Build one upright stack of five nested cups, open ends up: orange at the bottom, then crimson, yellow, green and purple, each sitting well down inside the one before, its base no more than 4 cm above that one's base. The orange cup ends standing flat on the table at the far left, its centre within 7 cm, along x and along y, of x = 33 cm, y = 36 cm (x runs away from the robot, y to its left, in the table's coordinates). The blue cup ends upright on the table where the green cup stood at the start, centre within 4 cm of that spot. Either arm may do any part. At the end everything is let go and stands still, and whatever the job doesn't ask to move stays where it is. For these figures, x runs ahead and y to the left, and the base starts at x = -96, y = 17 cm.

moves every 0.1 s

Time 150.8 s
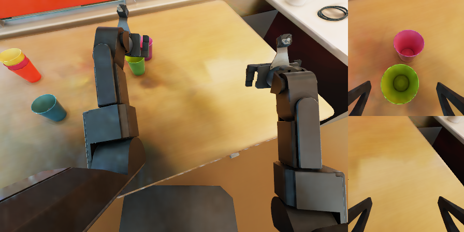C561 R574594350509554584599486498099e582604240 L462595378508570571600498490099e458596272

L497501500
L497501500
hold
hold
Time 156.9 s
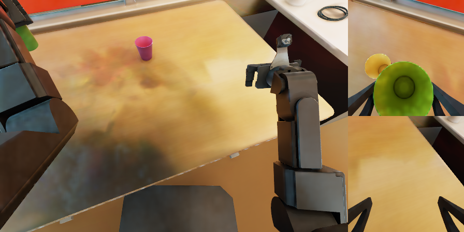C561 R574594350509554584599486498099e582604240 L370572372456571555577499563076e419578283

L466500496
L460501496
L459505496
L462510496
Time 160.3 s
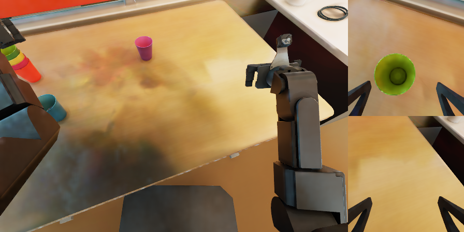C561 R574594350509554584599486498099e582604240 L355585368457572554577498564098e411578277

L556496515501507502500
L564500520501509503500
L568502522501512502500
L567503521501512502500
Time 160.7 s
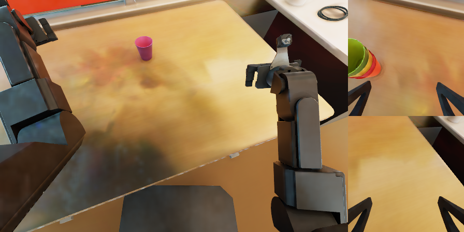C561 R574594350509554584599486498099e582604240 L382587375465572560585498553098e424584279

L564502520501513502500
L565503521501514502500
L565503521501514501500
L566504521501514501500
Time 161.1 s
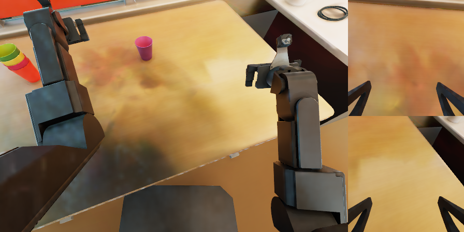C561 R574594350509554584599486498099e582604240 L407590383476572565593499536098e434587281

L567504521501514501500
L567505521501514501500
L567504522501514501500
L567507522500513501500
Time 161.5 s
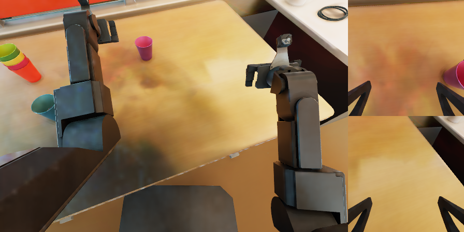C561 R574594350509554584599486498099e582604240 L433594390488571569598498519098e443587283

L567504523500512501500
L568501524500512501500
L561500522501510501500e515486518
L554502519500509501500e511485517
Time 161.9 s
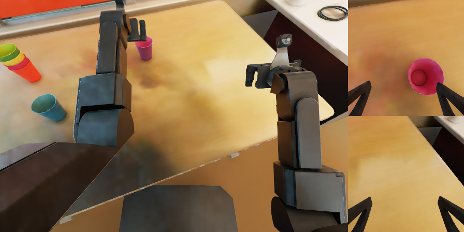C561 R574594350509554584599486498099e582604240 L458596398498571571600498504098e451584288

L537502514500506502500
L527499511500504501500
L515496507
L505494505
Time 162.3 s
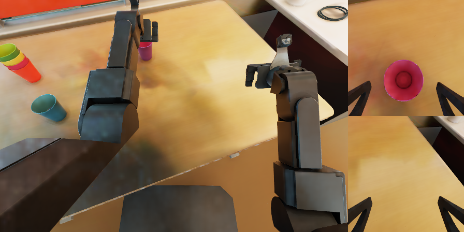C561 R574594350509554584599486498099e582604240 L467598400502572570600498500098e454581291

L500493504
L500493504
L500494503
L499497502
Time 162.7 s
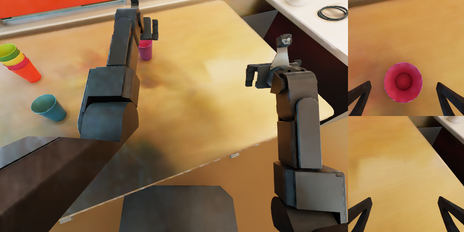C561 R574594350509554584599486498099e582604240 L467596401501571570600499499098e454581292

hold
hold
L499503505
L498507510
L499515508
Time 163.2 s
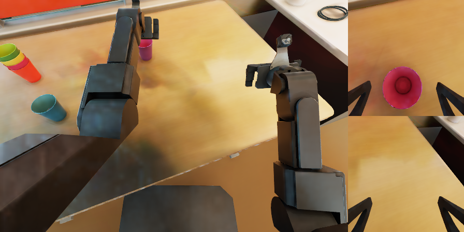C561 R574594350509554584599486498099e582604240 L467597403501570571600499499098e454579293

L498521505
L497527500
L497528499
L496522498e490501499
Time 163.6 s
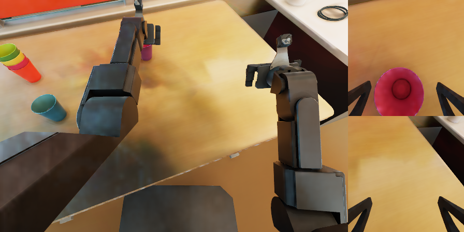C561 R574594350509554584599486498099e582604240 L469604405502570571600498498098e454578294

L495520497e490500499
L492512498
L495509497
L496506498500499500495
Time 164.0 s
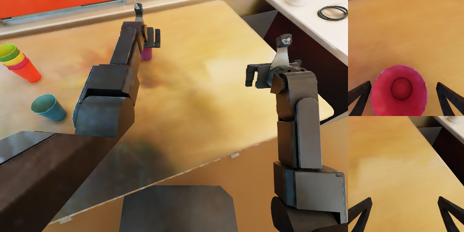C561 R574594350509554584599486498099e582604240 L468607405502570571600499498098e452578294

L496505498500499500495
L497505498499499500490
L497504498499500500490
L497504498499500500490
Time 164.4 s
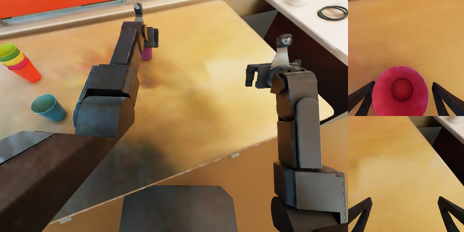C561 R574594350509554584599486498099e582604240 L468607405502570572600499499084e452578294

L497503499500499500490
L498503499500499500490
L500503498499500500490
L500503498499500500490
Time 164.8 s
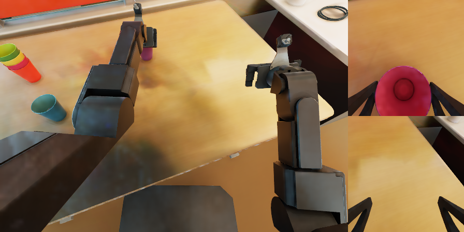C561 R574594350509554584599486498099e582604240 L467607405501570571600499499076e452578294

L500503499500500500495
L500503499500500500495
L500503499500500500495
L500503499499500500505
L500503498
L500502499
L500502499
L500502499
L500502499
L500502499
L500502499
L500502499
L500502500
L500502500
L500502499
L500502499
L500502500
L500502500
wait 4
L499491499
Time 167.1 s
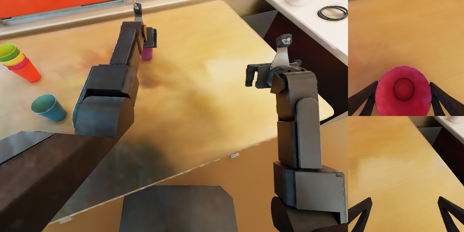C561 R574594350509554584599486498099e582604240 L467607405501570571600499499076e452578294

L497480499
L486468498502499500500
L474457498505498501500
L455449495507493501500
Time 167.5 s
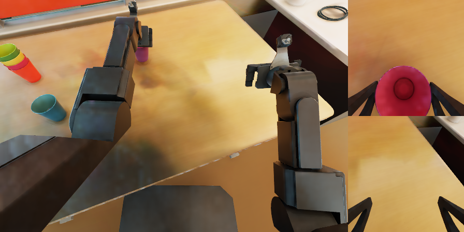C561 R574594350509554584599486498099e582604240 L461603400499575566600500501076e448580292

L443444492507489500500
L437447489507487499500e471503492
L436452487507486500500e471502492
L436457486507486501500
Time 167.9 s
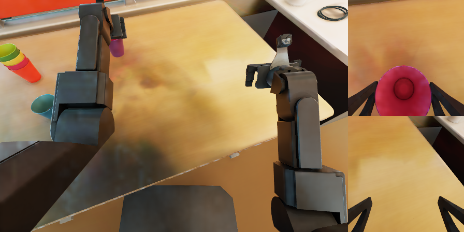C561 R574594350509554584599486498099e582604240 L436592393487574566598501519076e438582288

L438459485507485500500
L438461484506485500500
L436460483506484501500
L435461483505484501500
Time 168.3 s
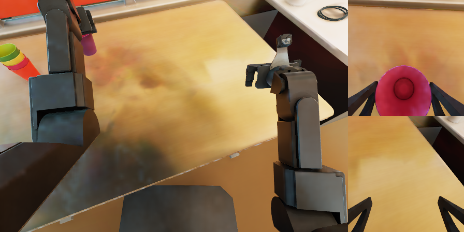C561 R574594350509554584599486498099e582604240 L411584385472574562592501540076e429582285

L437461483505485501500
L436460484506485501500
L436459484506486501500
L442458487506489501500
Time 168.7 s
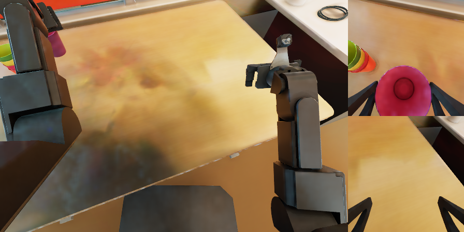C561 R574594350509554584599486498099e582604240 L389579377461574555583502556076e420580283

L448461489506491501500
L464468493505494500500
L475476497504496500500
L489479502505498500500
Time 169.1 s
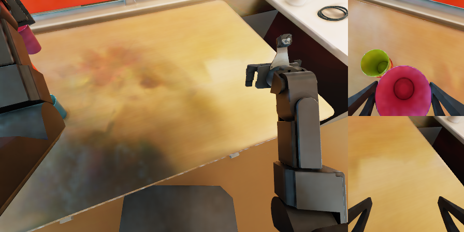C561 R574594350509554584599486498099e582604240 L372572372455573552577502564076e413576282

L497481504505500500500
L501482505504501500500
L501482505505500500500
L500481506505500500500
L501482506505501500500
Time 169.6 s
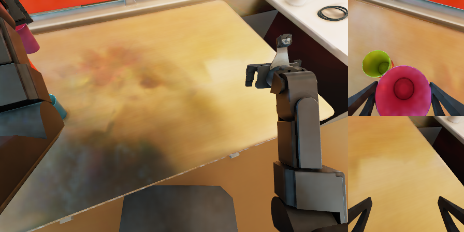C561 R574594350509554584599486498099e582604240 L372571373455572552577501564076e413575282

L501485505504500500500
L500492501
L500496501
L500497501
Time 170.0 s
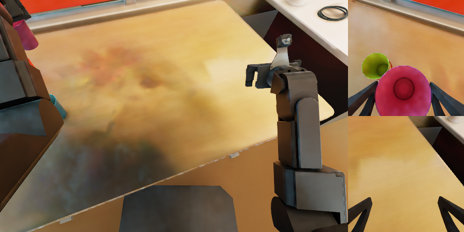C561 R574594350509554584599486498099e582604240 L372569373455572554577500564076e413574283

L500497501
hold
hold
hold
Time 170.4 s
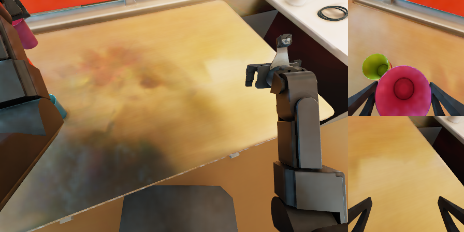C561 R574594350509554584599486498099e582604240 L372568374455571554577499564076e412574283

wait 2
L491500499
L481499497
L465498495
L455500493
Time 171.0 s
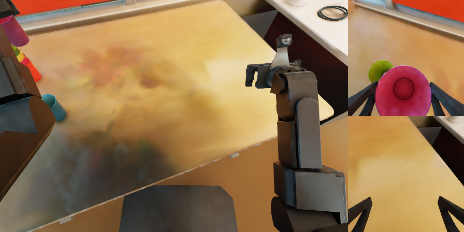C561 R574594350509554584599486498099e582604240 L364565373455569556577499564076e409572282

L453506492
L457510493
L468516495497499499500
L476518496
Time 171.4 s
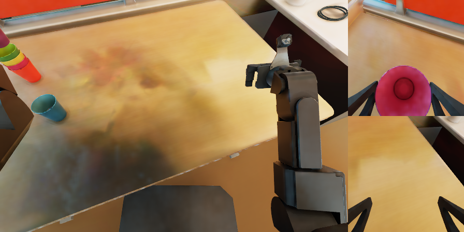C561 R574594350509554584599486498099e582604240 L349567372453569556576499565076e402567280

L488525498
L494529497
L498535497
L500543497497501498500
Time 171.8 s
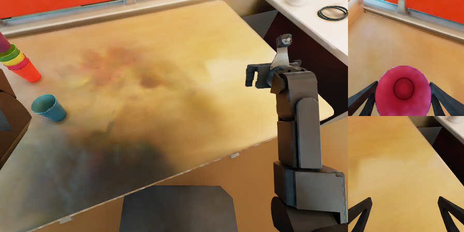C561 R574594350509554584599486498099e582604240 L346572372453568557576499565076e401568279

L502545496496501497500
L504541497497500498500
L506533499498500498500
L507530499497501498500
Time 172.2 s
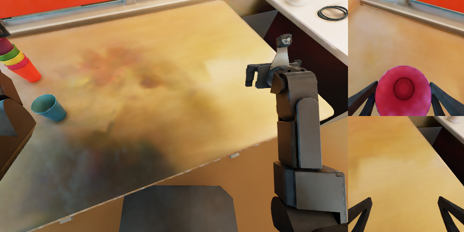C561 R574594350509554584599486498099e582604240 L346582372453568556576499565076e402570277

L504522498497501498524
L503517497497501498524
L503514497498500498516
L503513497
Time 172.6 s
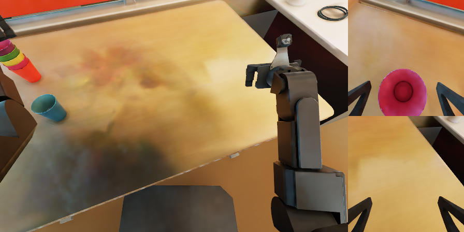C561 R574594350509554584599486498099e582604240 L346583372454569556576499565098e402571277

L503513498
L503513498
L503512498
L503508499
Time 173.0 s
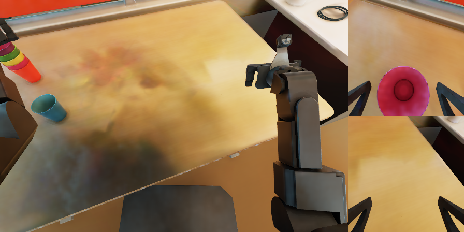C561 R574594350509554584599486498099e582604240 L347585371454570555576499565098e402571277

L502504500
hold
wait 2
L503492497
L506484494
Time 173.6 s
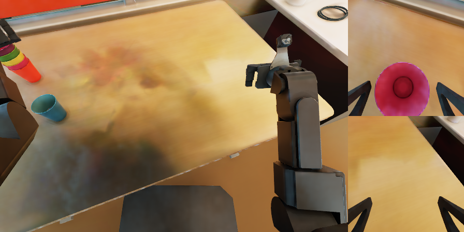C561 R574594350509554584599486498099e582604240 L348587371456572553576499565098e403572277

L511479488
L515477484502500502500
L525486473502501503500
L533492466502502503500
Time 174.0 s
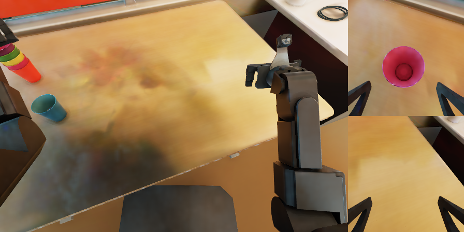C561 R574594350509554584599486498099e582604240 L354582363456573553576499565098e404577272

L540501459502503503500
L542503457503503502500
L543506456504504502500
L543509456503504502500
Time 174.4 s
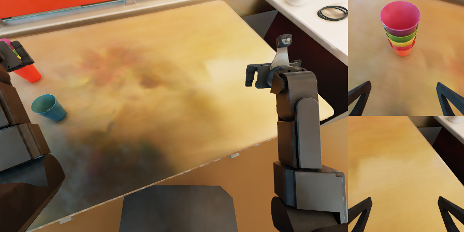C561 R574594350509554584599486498099e582604240 L371589344458573554579500561098e413593253

L543510456502504502500
L542510457503503502500
L537508461503502502500
L533507465502502502500
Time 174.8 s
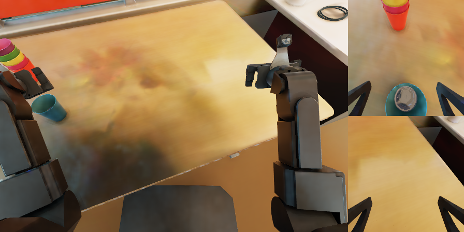C561 R574594350509554584599486498099e582604240 L386596329461573556581499558098e422602237

L522501475502502502500e511507471
L516499482e506504479
L508496493
L505496499
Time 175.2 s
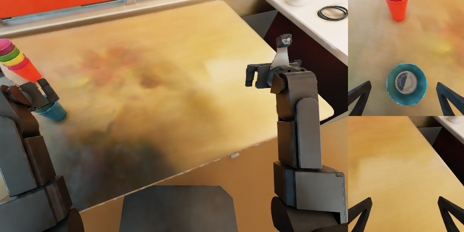C561 R574594350509554584599486498099e582604240 L391598321460572557582500557098e426604228

L503496502
L502496501
L503496501
L502496501
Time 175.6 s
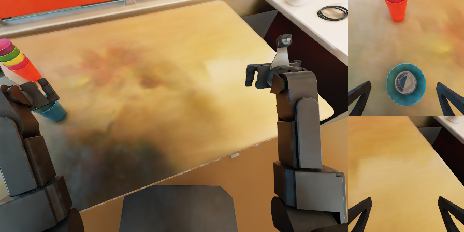C561 R574594350509554584599486498099e582604240 L392598321460572557582500557098e426604228

L502497501
hold
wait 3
L498507504
L496515509
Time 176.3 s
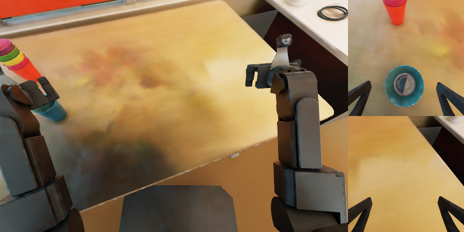C561 R574594350509554584599486498099e582604240 L392596322459570559582500557098e426604228

L497527507
L499537503498500498500
L501534499497500498500
L501531496496500497500
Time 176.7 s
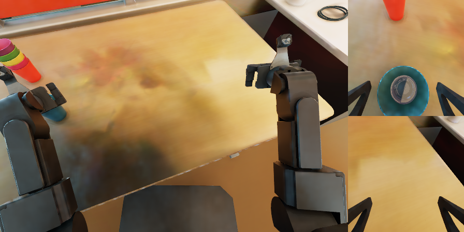C561 R574594350509554584599486498099e582604240 L391606324459569559582499557099e428605227

L500518498
L500510499
L500507499499500499495
L500507499499500499495
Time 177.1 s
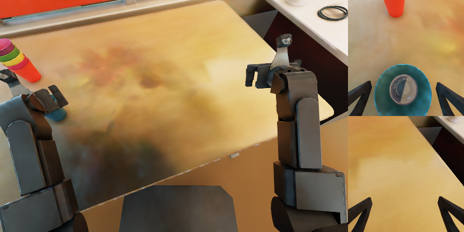C561 R574594350509554584599486498099e582604240 L391607324459570559582499557097e428605226

L500507498499500499490
L500507498499500499490
L500506498499500499490
L500503499499500500490
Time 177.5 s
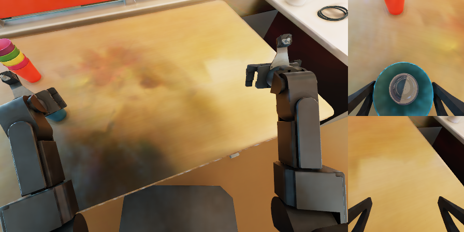C561 R574594350509554584599486498099e582604240 L391609324460570559582499557083e429605226

L500501500500500500490
L499501500500500500490
L499501500500500500490
L500501500500500500495
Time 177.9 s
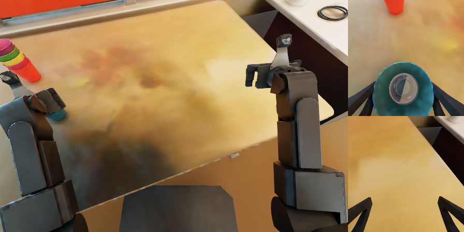C561 R574594350509554584599486498099e582604240 L391609324460570559582499557076e429605226

L500501500500500500495
L500501500500500500495
L500501500500500500505
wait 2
L500492500
L500484500
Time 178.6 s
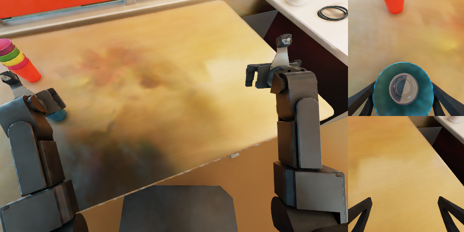C561 R574594350509554584599486498099e582604240 L392609323461571558582499557076e429605226

L506475507
L510469514
L523467527504504502500
L531467535505507502500
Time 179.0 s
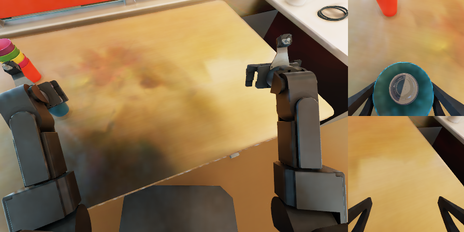C561 R574594350509554584599486498099e582604240 L395604326461573556583500556076e428605231

L539476538504509501500
L541481538503510501500
L541486538502511501500
L541490538502512501500
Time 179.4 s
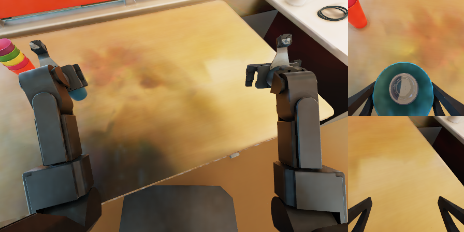C561 R574594350509554584599486498099e582604240 L414598341471572564591499542076e433604243

L540492538501512501500
L540493538501512500500
L540492539502512500500
L541492539502513500500
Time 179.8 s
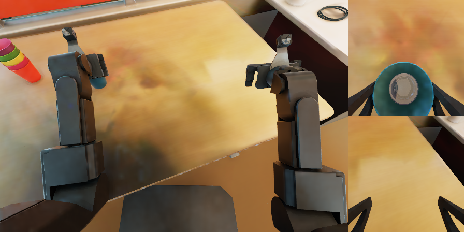C561 R574594350509554584599486498099e582604240 L430598355482572568597499526076e436602254

L542493539501513500500
L540492539501512500500
L541492538501511500500
L540494537501510500500
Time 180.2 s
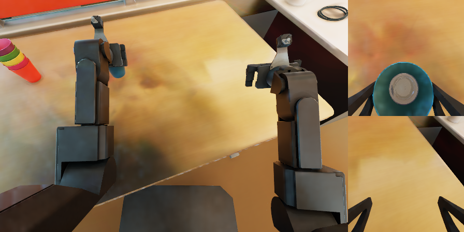C561 R574594350509554584599486498099e582604240 L446598368494572570600499510076e440599265

L537497534501509500500
L533500531501508500500
L526506525501505501500
L521511520
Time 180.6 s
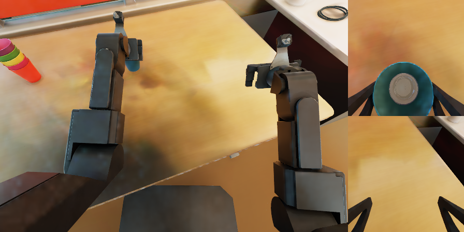C561 R574594350509554584599486498099e582604240 L458601378500571570600499500076e444595272

L512515512
L504515507
L498510505e493499501
L498509503e492499501
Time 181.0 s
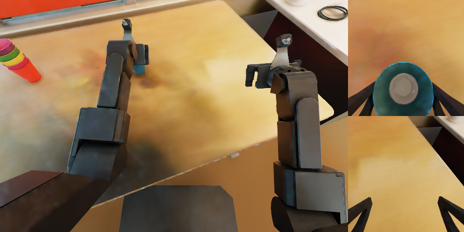C561 R574594350509554584599486498099e582604240 L462608381501571570600498500076e446595273

L497502502
L492498502
L493495502501500501524
L494495502501500501524
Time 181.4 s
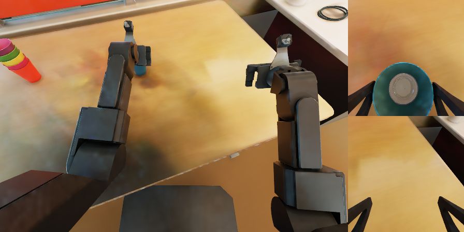C561 R574594350509554584599486498099e582604240 L462609381502571570600498499090e445595273

L493495502501499501516
L493495502
L495495502
L497497501
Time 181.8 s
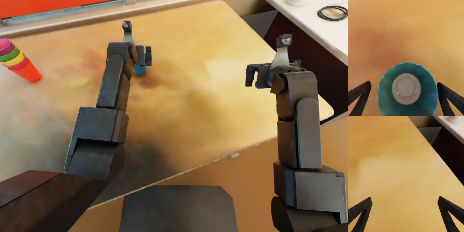C561 R574594350509554584599486498099e582604240 L461609381501571570600499500099e444595273

L499498501
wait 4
L500491497
L500483494
L500467488505500500500
